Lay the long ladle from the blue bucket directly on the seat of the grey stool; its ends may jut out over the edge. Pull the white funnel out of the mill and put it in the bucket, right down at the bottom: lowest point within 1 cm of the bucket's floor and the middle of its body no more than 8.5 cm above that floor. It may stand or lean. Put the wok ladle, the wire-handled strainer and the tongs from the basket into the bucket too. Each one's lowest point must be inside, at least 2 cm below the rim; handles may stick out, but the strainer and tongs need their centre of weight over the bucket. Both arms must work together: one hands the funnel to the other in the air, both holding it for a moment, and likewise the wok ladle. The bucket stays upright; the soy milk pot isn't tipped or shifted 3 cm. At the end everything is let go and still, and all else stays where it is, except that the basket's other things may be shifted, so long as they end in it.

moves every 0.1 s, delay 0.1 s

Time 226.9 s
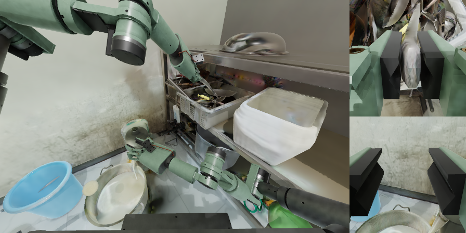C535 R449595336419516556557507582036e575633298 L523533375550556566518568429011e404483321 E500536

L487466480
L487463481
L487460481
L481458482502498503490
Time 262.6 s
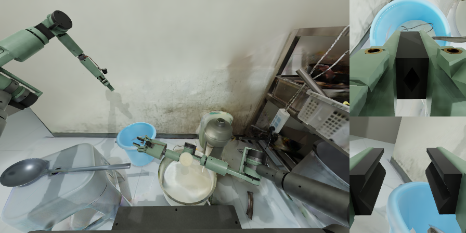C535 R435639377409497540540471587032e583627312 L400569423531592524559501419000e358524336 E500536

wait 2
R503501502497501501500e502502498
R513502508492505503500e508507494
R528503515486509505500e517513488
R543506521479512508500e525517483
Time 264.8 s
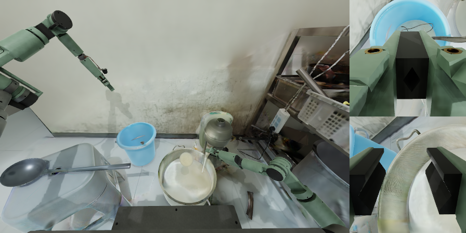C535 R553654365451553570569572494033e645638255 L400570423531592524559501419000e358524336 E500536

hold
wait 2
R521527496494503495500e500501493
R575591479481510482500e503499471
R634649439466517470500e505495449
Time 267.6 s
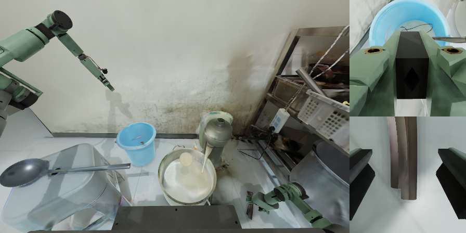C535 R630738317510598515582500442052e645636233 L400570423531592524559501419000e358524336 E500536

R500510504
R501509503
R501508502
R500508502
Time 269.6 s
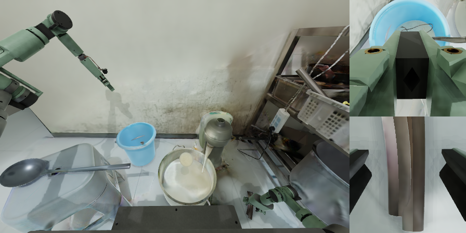C535 R631749319510598515582500442053e642639237 L400570423531592524559501419000e358524336 E500536

R500503501
hold
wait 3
R500503500
R501506500
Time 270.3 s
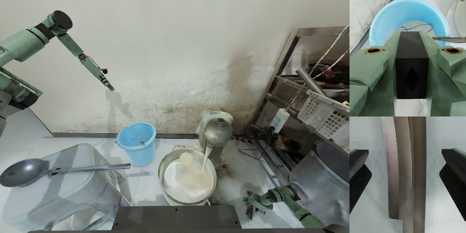C535 R631750319510598515582500442053e641639237 L400570423531592524559501419000e358524336 E500536

R501507501
R501506501
R500503500500500500460
R500501500500500500460
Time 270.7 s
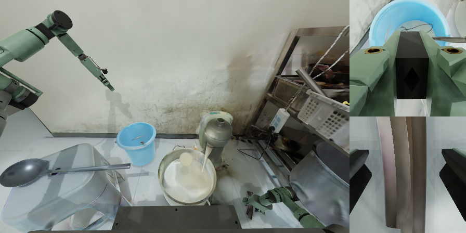C535 R632752319510598515582500442043e641639238 L400570423531592524559501419000e358524336 E500536

R500501500500500500460
R500501500500500500466
R500500500500500500466
R500500500500500500466
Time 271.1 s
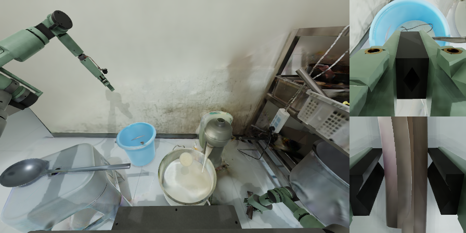C535 R632752320510598515582500442034e642639237 L400570423531592524559501419000e358524336 E500536

R500488500
R500475500
R495466500498497501490
R490460502497493501490
R484455503496489501490
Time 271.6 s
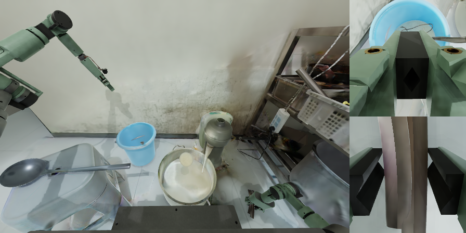C535 R629739319509599513585500447034e645637239 L400570423531592524559501419000e358524336 E500536

R479452505495486502490
R478451506494486502490
R478451507495486501490
R478451506495485501490
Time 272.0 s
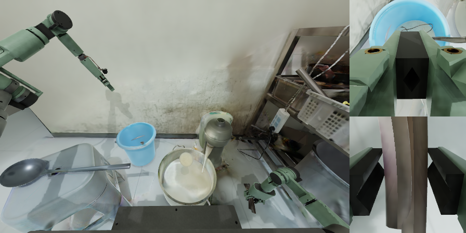C535 R620717321504600506594498466034e650636248 L400570423531592524559501419000e358524336 E500536

R478451506494486502490
R478451506494486502490
R477451507495485502490
R481459506496488502490
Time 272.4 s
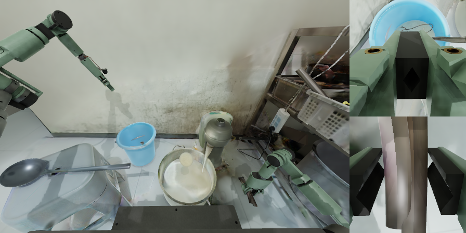C535 R610696323501600497599499488034e650635264 L400570423531592524559501419000e358524336 E500536

R485467505497491501490
R492483503498495500490
R498496502
hold
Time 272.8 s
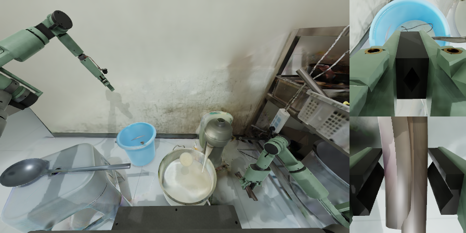C535 R606688325501600494600499496034e647634275 L400570423531592524559501419000e358524336 E500536

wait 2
R471495510503493506490e490504507
R398475529512476520490e464510527
R325440536522458533490e436512547
R384455519515472521490e456506532
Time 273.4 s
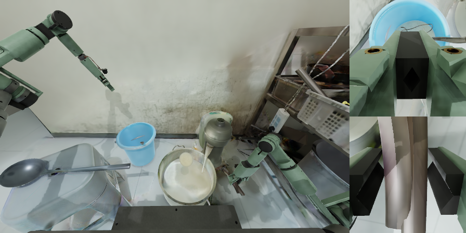C535 R565676334474596507592523533034e635636284 L400570423531592524559501419000e358524336 E500536

R382437503517471522490e451501534
R351409486524459528490e435496542
R408440486515475518490e458496526
R457468488507488509490e478496513
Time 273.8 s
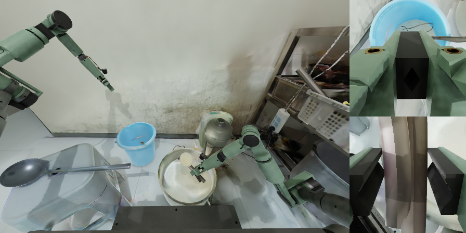C535 R519649331442581510559533574034e615636297 L399570423531592524559501419000e358524335 E500536

R477482493504493504490e488498508
R493494497
hold
hold
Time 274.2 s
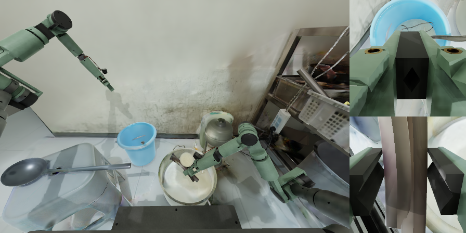C535 R514644329439579510554532578034e611636300 L400570423531592524559501419000e358524336 E500536

hold
L500500500500500500540
L500500500500500500540
L500501500500500500540
L500501500500500500534
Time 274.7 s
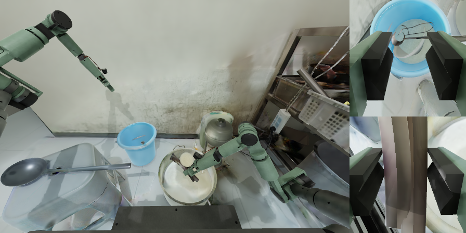C535 R514644329439579510554532578034e611636300 L400569423531592524559501419040e358524336 E500536

L500500500500500500520
L500500500500500500511
hold
hold
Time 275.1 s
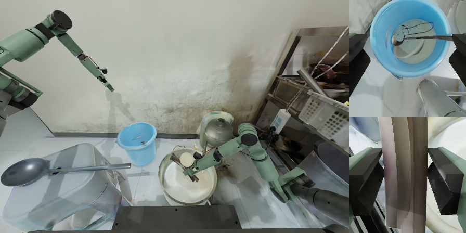C535 R514644329439579510554532578034e611636300 L400569423531592524559501419059e360525336 E500536

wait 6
L527512495499507501500e508505505
L595545476496526501500e531518518
L665583436491546498500e556536528
L608558450493530498500e537527518
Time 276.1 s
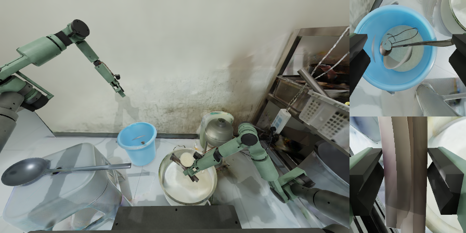C535 R514644329439579510554532578034e611636300 L439587411537593506524496403059e369531341 E500536

L611564418490532495500e542535515
L584548434492525495500e532526510
L591555397487531493500e542536509
L565536424491523494500e531527506
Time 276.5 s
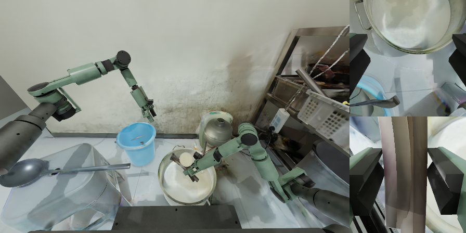C535 R514645329439579509554532578034e611636300 L477609378541588477482483403059e386544347 E500536

L561535406489523494500e534531503
L553528410490521493500e530528501
L526515450494511497500e517515500
L504502493
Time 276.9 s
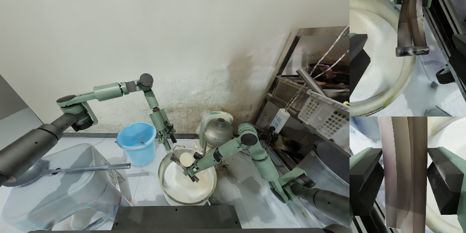C535 R515645329439579510554532578034e611636300 L497621346537581454455473415059e397554348 E500536

hold
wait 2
L502505498
L504510495
L505512494
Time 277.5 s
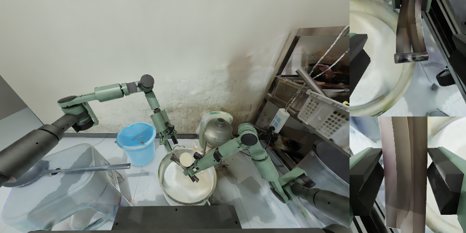C535 R514645329439579509554532578034e611636300 L498622346538581455455474415059e398555348 E500536

L505511494
L505511494499500500495
L505511494499500500495
L505512494
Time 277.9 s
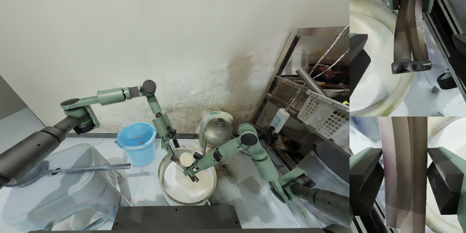C535 R514645329439579509554532578034e611636300 L500627344538580454455473415056e399558348 E500536

L505511494
L503507496
L503506496
L503508496
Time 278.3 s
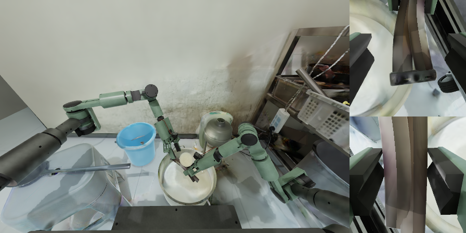C535 R514645329439579509554532578034e611636300 L502630342538580454455473415054e400560347 E500536

L503509496
L504508495
L503507496
L502506497
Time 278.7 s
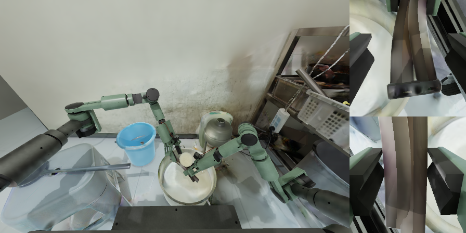C535 R514645329439579509554532578034e611636300 L503634340538580454455473415054e401562347 E500536

L503505497
L502504497
L501504498
L502504498
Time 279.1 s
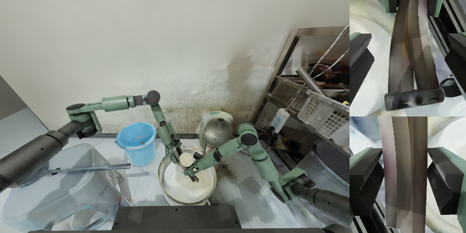C535 R514645329439579509554532578034e611636300 L504635339538580454455473415054e401563347 E500536

L502504498
L502504498
L501504498
L501503498
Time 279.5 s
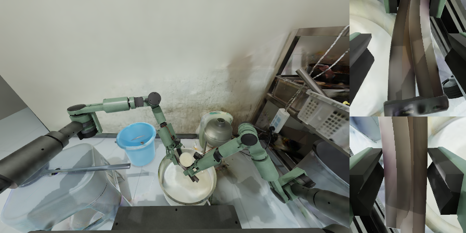C535 R514645329439579509554532578034e611636300 L505637338538580454455473415054e402564347 E500536

L502503498
L502504498
L501504498
L501504498
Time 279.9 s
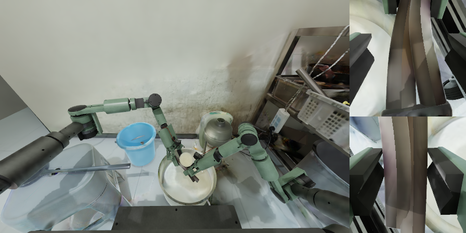C535 R514645329439579509554532578034e611636300 L506638337538580454455473415054e402564347 E500536

L502503498
L502503498
L501503498
L500502498500500500460
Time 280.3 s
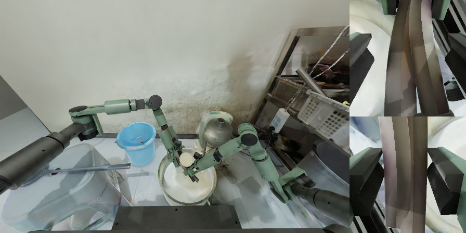C535 R514645329439579509554532578034e611636300 L506640337538580454455473415054e403565347 E500536

L500501499500500500460
L500501500500500500460
L500501501500500500464
L500500500500500500464
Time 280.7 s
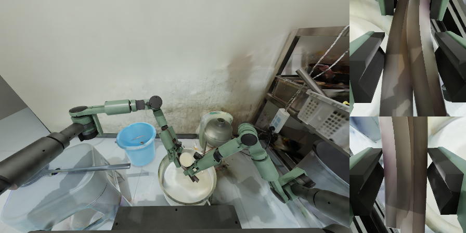C535 R515645329440579509554532578034e611636300 L506640336538580454455473415037e403565347 E500536

L500500500500499500464
hold
hold
hold
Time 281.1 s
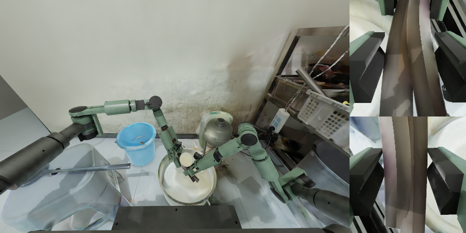C535 R515645329440579509554532578034e611636300 L506640336538580454455473415037e403565347 E500536

hold
R500500501500500500521
R500500501500500500521
R500500500500500500520
R500500500500500500507
hold
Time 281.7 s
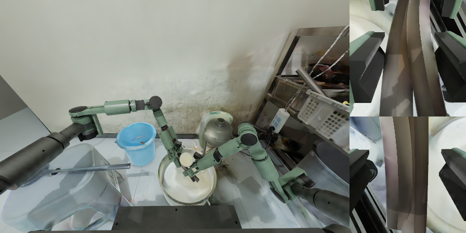C535 R514645329439579510554532578053e611635300 L506640336538580455456473414037e403565347 E500536

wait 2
R506492499
R513484498
R518477497
R521473497
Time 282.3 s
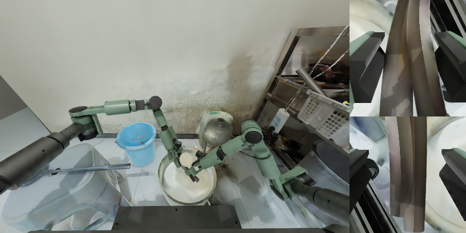C535 R519639328439579510554532578053e612633303 L506640336538580455456473414037e403565347 E500536

R518477498
R513482499
R506491499
R502498500
